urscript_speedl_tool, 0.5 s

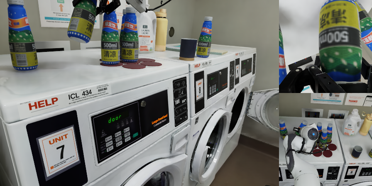R -179 -44 656, -73 62 29, -61 -40 -69, 63. Camera 145, 2 33 94, 100 -5 0

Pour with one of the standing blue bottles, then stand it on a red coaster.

speedl(in_tool([0.008, -0.079, -0.084, -0.16, 0.05, 0.30]), a=5)
rq_move(186)
